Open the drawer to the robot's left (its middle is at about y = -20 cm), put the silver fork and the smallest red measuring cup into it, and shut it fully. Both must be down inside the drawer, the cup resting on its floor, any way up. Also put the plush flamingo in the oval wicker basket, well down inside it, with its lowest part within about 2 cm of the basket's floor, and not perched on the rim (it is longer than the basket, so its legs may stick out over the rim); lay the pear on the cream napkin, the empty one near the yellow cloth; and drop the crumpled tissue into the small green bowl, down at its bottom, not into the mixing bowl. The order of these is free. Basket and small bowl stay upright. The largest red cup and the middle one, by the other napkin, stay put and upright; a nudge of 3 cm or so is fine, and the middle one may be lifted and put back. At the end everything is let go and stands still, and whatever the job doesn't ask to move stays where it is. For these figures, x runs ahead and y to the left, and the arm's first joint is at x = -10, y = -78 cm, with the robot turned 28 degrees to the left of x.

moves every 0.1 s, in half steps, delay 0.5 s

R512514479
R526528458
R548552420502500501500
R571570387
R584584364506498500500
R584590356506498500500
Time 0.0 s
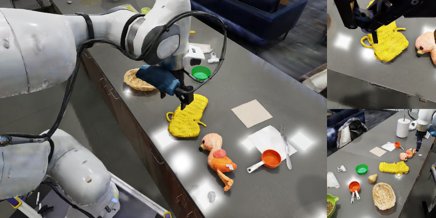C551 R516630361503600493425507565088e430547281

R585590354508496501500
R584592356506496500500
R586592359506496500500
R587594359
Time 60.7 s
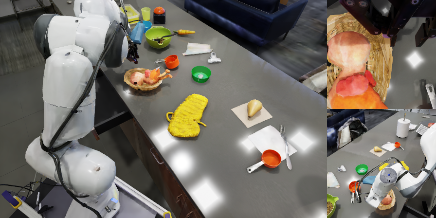C551 R471668481527596512491515402038e458567360

R530502541492496505500
R512510526493498506500
R501518515495500507500
R498518506495500507500
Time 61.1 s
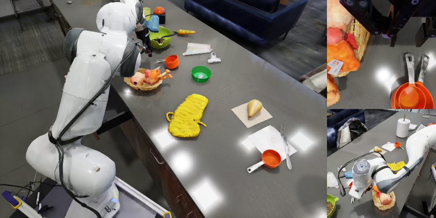C551 R489667492527596503500503400038e463584372

R500514500496500505500
R499512496496500505500
R503508497
R504500499
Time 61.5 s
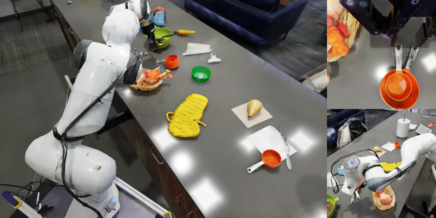C551 R494665499527596502502502400038e462597378

R504492501
R502490501
R500494500
hold
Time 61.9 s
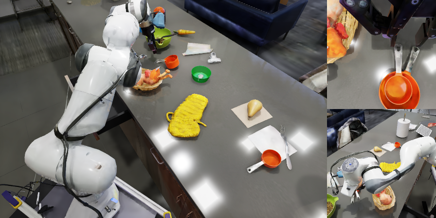C551 R494668499525597500502500400038e461601379

hold
hold
R506518496506500500490
R507522494506500500490
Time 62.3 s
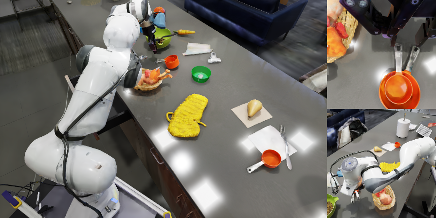C551 R494667499524597501502500400038e461602380

R512542491515500499492
R519560488519500501500
R523578483519500501500
R523582478513500498500
R520580482507502498500
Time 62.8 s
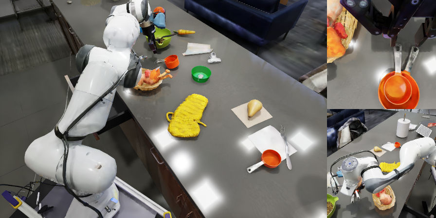C551 R494668499524597502503501400032e462602379

R512560490505500498500
R507544498506500496500
R502524505506500496500
R502512507506500496500
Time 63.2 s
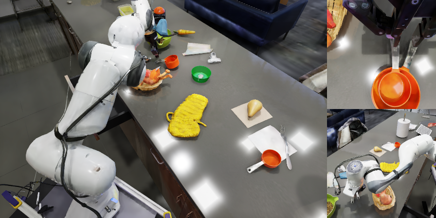C551 R497678501523597509503509400028e466597377

R499504508506500496500
R501502509508500496500
R501500509508500496500
R500502506506500496500
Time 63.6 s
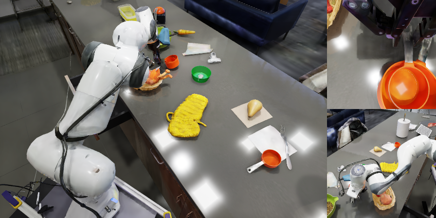C551 R500688498522597509503509400028e469597376

R499502502
hold
hold
R498496499
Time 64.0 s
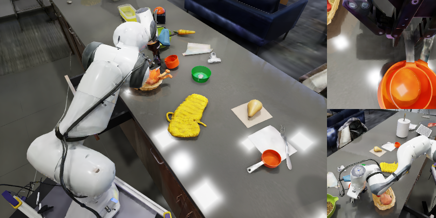C551 R500688499523597510503510401028e469598376

R499494497
R499494497
R499496497
R499496497
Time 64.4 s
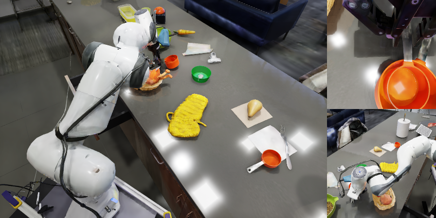C551 R500689499525596512503511401028e469598376

hold
hold
hold
hold
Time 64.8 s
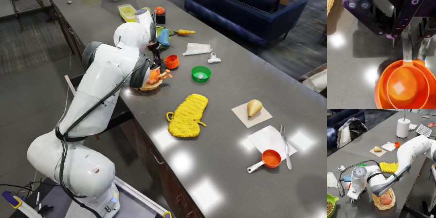C551 R500689500524596512503512401028e469598376

R501502498500500500472
R501500498500500500472
R501500498500500500475
R500500500500500500482
R500500500500500500483
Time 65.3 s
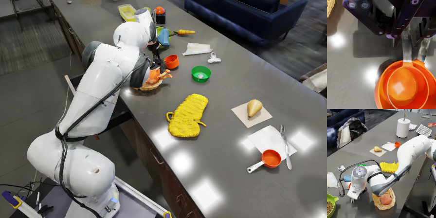C551 R500689499524596512503512401028e469597376

R500500500500500500483
hold
hold
hold
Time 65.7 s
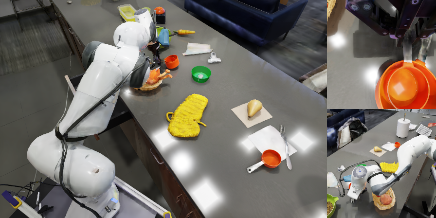C551 R500689499524596512503512401018e469596376

hold
R500472500
R500444500
R497396497500504500490
R491358490497508501490
R461350467497516503490
R431354445498524506490
R390398415498530506490
R363440386496532505490
R346472367495534502490
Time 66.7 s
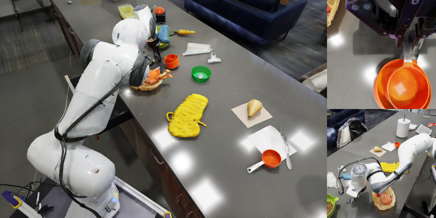C551 R500681500525596513503513401018e468593374

R344486356493536502490
R347488353496538501490
R352484357497540501490
R353480359499540502490
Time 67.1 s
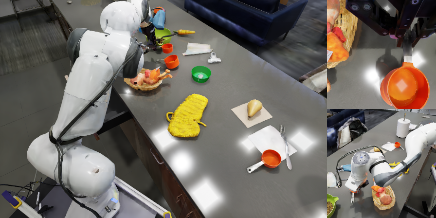C551 R492660495526596512492514401018e465580368

R355476362501542503490
R354474364499542502490
R355472366499542502490
R354482370499544502490
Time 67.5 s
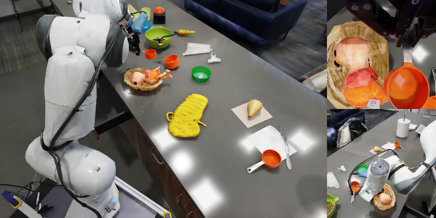C551 R468658477527596505476512404018e456565358

R355490373499544502490
R365530385499548502490
R376566397499550502490
R410614427499546502490
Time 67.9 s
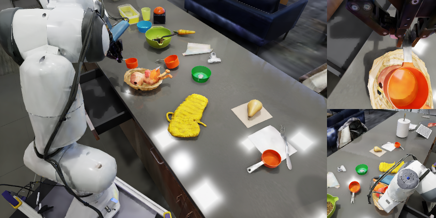C551 R446656459528596500457512410018e448555347

R435650455501542504490
R460676487502534507490
R477690511502528507490
R487686525501520504490
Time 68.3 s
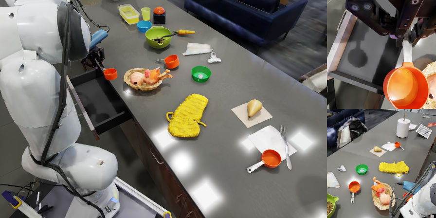C551 R425658440528596494439513422018e442550338

R487678529501514503490
R484666532501508503490
R481656534
R480632537
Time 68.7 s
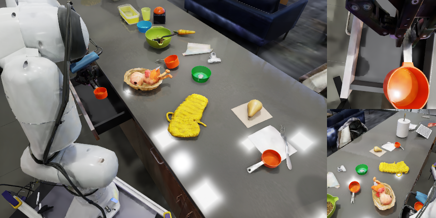C551 R416678429526596488424513436018e440553342

R483614541
R485588541
R487568542
R487544542
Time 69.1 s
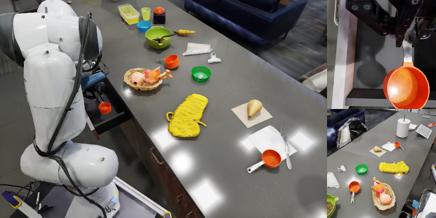C551 R417703427524596485420511441018e442562356

R487526540507500498490
R488514538507500498490
R489510536505500498490
R492508533
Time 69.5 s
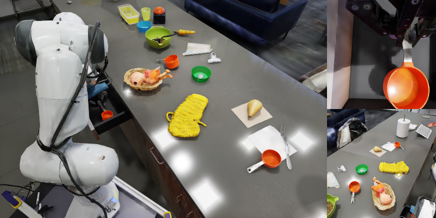C551 R416719427523596484419510442018e442571365

R492508533
R494510528
R495510519
R497508509
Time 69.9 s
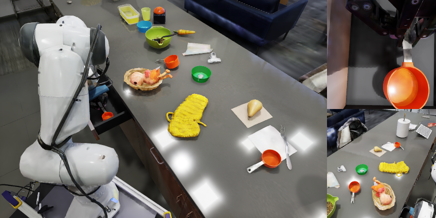C551 R416722428523596485419510442018e441573367

R501504503
hold
R503496497
R501494496
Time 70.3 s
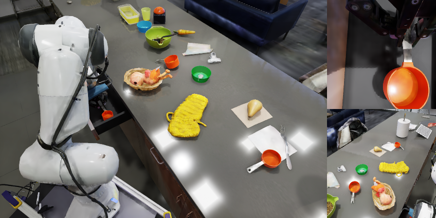C551 R415723431523596486419512442018e440574368

R501494496
R502494494
R502494494
R502494494
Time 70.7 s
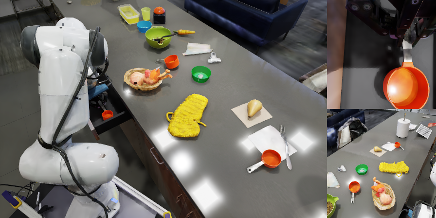C551 R414724433524596487419512442018e439576369

R502494494
R502494494
R501494496500500500519
R501494496500500500519
R501496496500500500519
R499496496500500500511
R499498496
R499500496
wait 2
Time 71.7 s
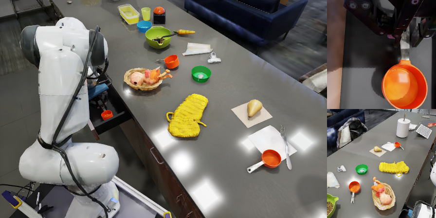C551 R415724433524596487419512442030e439576369

hold
hold
hold
hold
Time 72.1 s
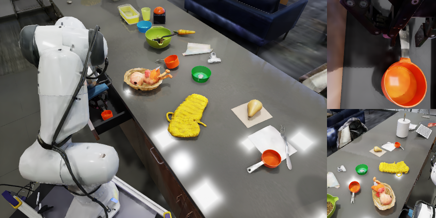C551 R415723432524596487419512442037e439575368

R499472502
R499444502
R500404500
R501372496
R503350491
R507338486
R538350471499502504500
R568366459499506504500
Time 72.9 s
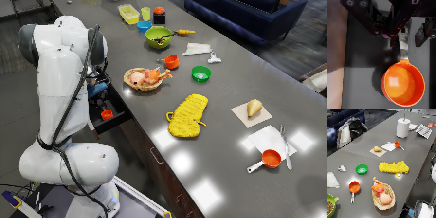C551 R415720433524596487419513442037e440573367

R615408442501508504500
R649442431501510504500
R669468423502510505500
R672482425504510508500
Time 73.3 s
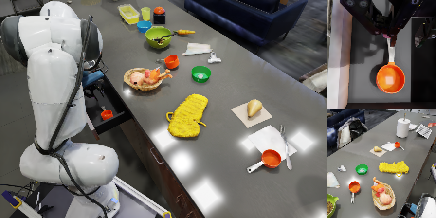C551 R415700434525596488419514443037e441563357

R669486428507512509500
R663484432510512508500
R660482435512512507500
R659480439512512507500
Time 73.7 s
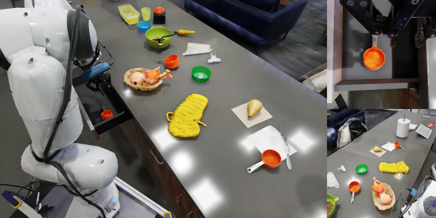C551 R432685427526596487416516448037e444553343

R660478441512512507500
R662478442513512505500
R665480445515512505500
R666482448516512504500
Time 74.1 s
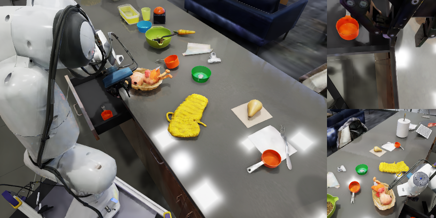C551 R460683416525596486412516455037e447548331

R668482448515514501500
R671482452513514500500
R673482452513512498500
R678482454513512498500
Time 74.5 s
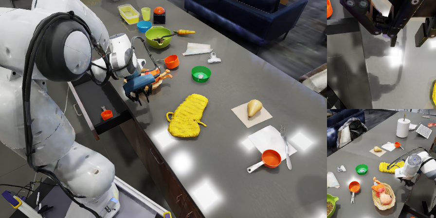C551 R486681406524596487409517463037e449545323

R684482456512512496500
R687484460512512496500
R690490463510512497500
R693494466510512497500
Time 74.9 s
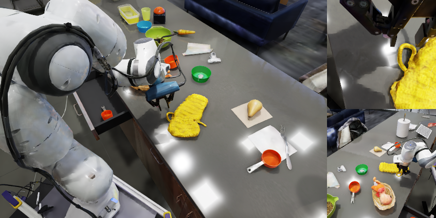C551 R511678395522597489405518473037e453544318

R695498467511512500500
R700500466511512498500
R702500465510512497500
R707500465508512496500
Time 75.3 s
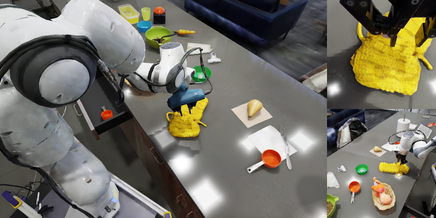C551 R536674384523597492404522483037e457545317

R709500465508512496500
R709500464508512496500
R709502459506510496500
R707502457505508498500
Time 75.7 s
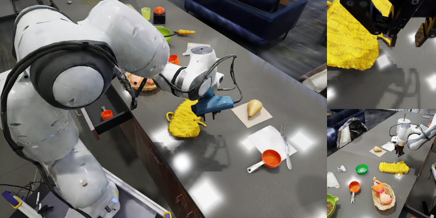C551 R561672375523597494403523492037e465547319

R708502455504508499500
R707500457504508499500
R702502461503506499500
R696504465503504499500
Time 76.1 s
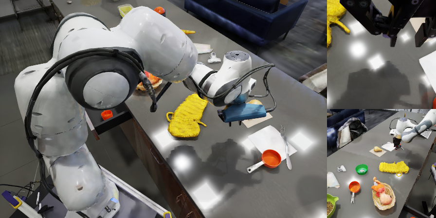C551 R588669366526597496403526501037e477553323

R663510479
R636514490
R593516506504496501500
R560516518504494501500
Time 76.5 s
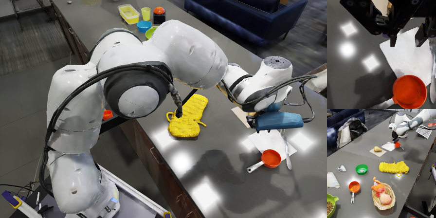C551 R614667356527596496404527509037e491562325

R537514522504494501500
R524512522506494502500
R519510518506494502500
R516510514504494501500
